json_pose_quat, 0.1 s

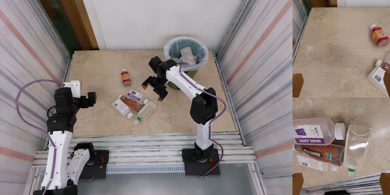R 322 -43 153, -4 32 -95, -61 -76 -23, 89. L 258 313 264, 82 3 -56, 4 -100 0, 92. Camera -161 -1 969, 49 -1 -87, -2 -100 0
{"right": {"position": [0.322, -0.043, 0.153], "rotation": [0.146, -0.934, 0.317, 0.070], "gripper": 0.089}, "left": {"position": [0.258, 0.313, 0.264], "rotation": [0.011, -0.884, -0.016, -0.466], "gripper": 0.092}}

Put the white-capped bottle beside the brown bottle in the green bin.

{"right": {"position": [0.304, -0.054, 0.116], "rotation": [0.117, -0.922, 0.341, 0.143]}}
